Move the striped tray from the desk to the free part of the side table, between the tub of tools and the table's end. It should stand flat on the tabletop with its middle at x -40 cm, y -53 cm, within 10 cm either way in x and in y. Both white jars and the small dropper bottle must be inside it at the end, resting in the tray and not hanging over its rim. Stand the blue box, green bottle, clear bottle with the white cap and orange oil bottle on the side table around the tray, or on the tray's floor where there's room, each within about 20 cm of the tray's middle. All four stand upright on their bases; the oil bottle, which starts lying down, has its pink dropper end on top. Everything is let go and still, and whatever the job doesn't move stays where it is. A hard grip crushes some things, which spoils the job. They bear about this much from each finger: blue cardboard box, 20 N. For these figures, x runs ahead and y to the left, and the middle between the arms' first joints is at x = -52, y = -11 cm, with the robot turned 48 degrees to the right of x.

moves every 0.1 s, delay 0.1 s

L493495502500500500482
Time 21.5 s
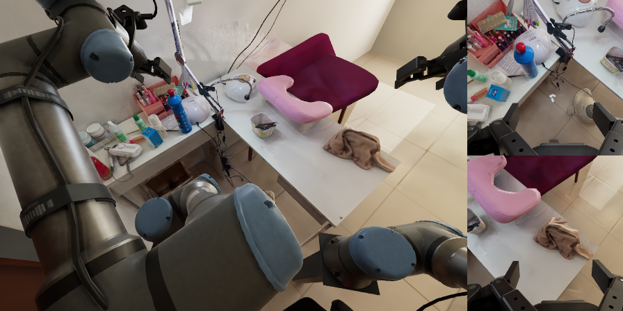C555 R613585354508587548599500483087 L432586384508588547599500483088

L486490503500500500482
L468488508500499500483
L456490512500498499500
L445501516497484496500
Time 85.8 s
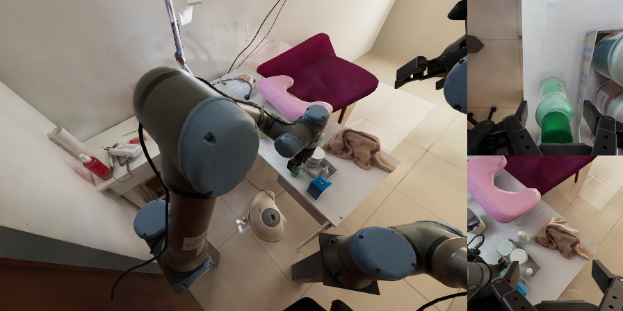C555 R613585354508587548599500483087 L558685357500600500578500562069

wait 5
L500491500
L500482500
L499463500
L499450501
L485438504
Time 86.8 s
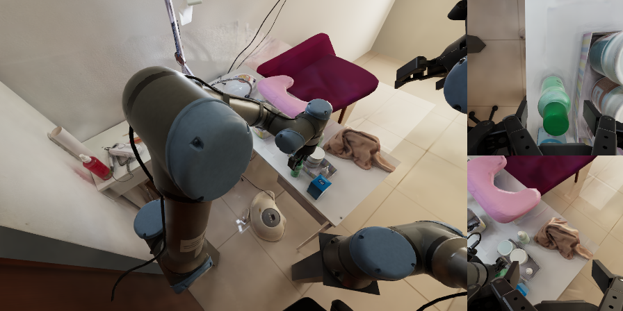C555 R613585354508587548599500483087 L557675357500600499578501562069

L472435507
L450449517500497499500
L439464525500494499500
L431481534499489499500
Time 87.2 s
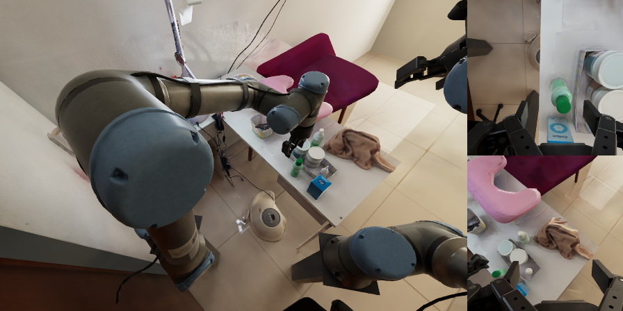C555 R613585354508587548599500483087 L546657361500600499577500564069

L432485536498486500500
L431491537498484500500
L429492536498485499500
L427494531498485499500
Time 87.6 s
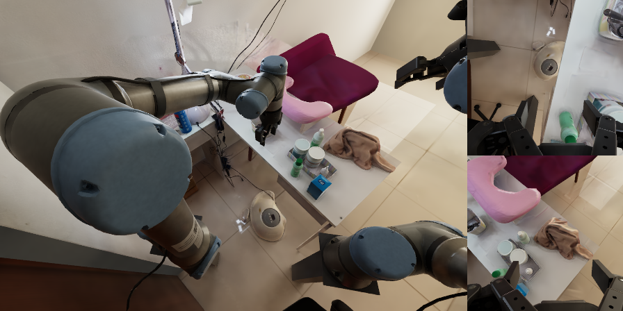C555 R613585354508587548599500483087 L521652374501600497565501576069

L425495526498485499500
L424497519498485499500
L423498516499485498500
L422498512499485498500
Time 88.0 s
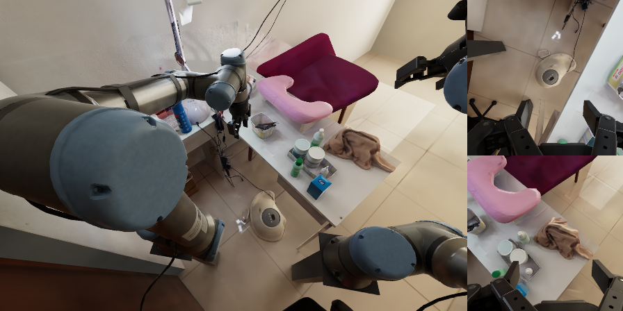C555 R613585354508587548599500483087 L494651383503600495550503587069

L421498510499485498500
L421499507498485498500
L421500505498485498500
L421501505499485499500
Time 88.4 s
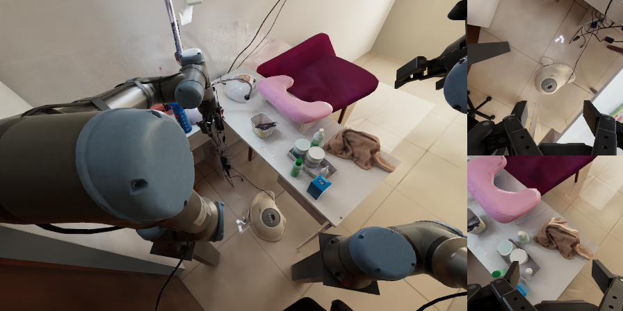C555 R613585354508587548599500483087 L465650387507600494532503595069

L421501505499485499500
L422502507499485499500
L422502509498485498500
L422503513499485498500
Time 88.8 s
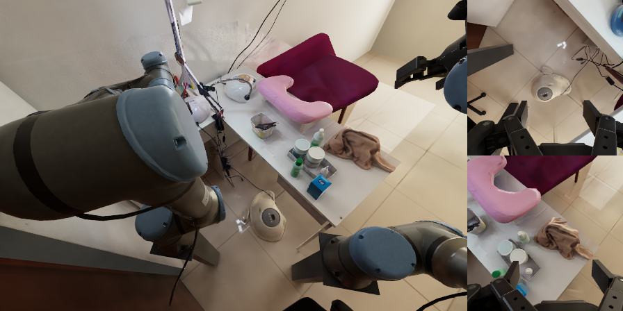C555 R613585354508587548599500483087 L433651389510599494511504599069

L422503515499485498500
L423504517499485498500
L424504520499485498500
L425506523499485498500
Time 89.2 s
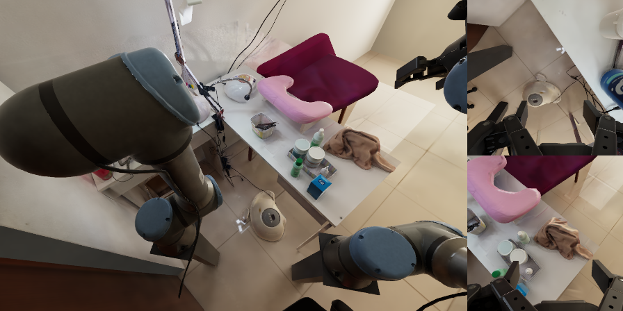C555 R613585354508587548599500483087 L408652395513599495495506600069

L426506525500485498500
L426507528500485498500
L426508529500485498500
L430516529499485498500
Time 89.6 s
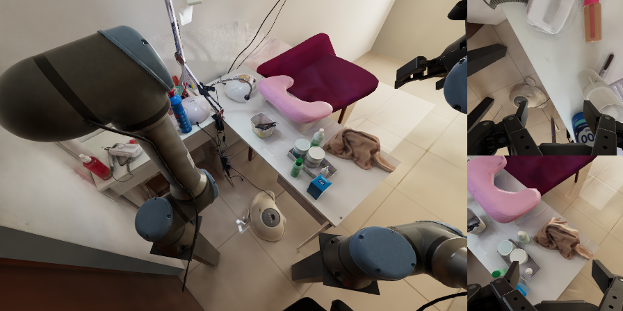C555 R613585354508587548599500483087 L378655405516599498474506596069

L433524528499485498500
L449534523499490498500
L461538519500495499500
L481532511
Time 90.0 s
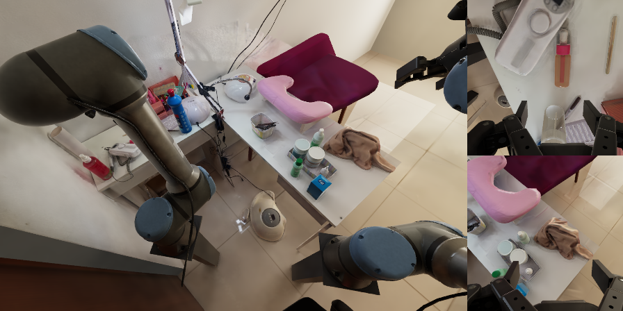C555 R613585354508587548599500483087 L358665414519598499461508592069

L488524507
L496511502
L498506500
hold
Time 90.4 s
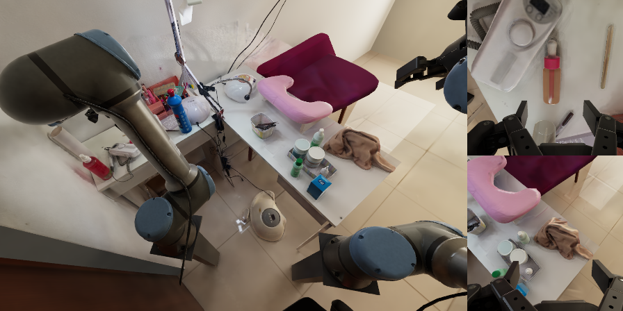C555 R613585354508587548599500483087 L355671416519598500461508592069

hold
hold
L501509500500501501483
L502518501500501502483
L504532501500501503483
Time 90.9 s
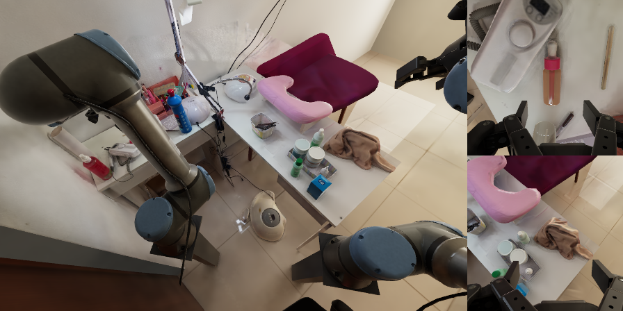C555 R613585354508587548599500483087 L355674416518598500462507592054

L505538501
L505535500
L504527501
L504519501
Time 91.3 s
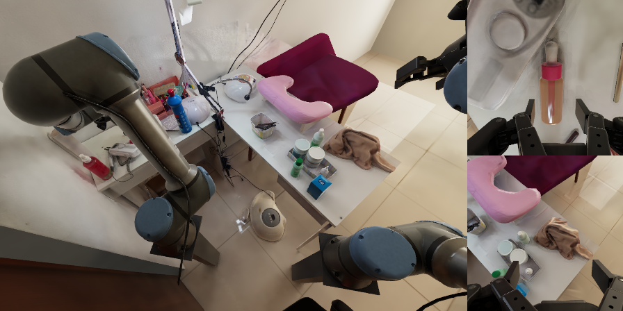C555 R613585354508587548599500483087 L356685416516599500462507592052

L503517500
L502510500
L501505500
hold
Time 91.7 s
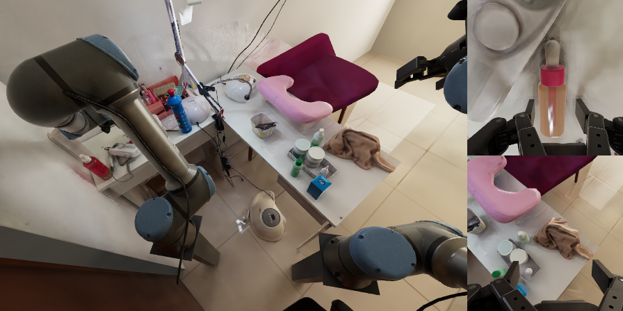C555 R613585354508587548599500483087 L357690416516599500462507592052

hold
hold
L501500500500500501460
L501500500500500501460
L501500500500500501460
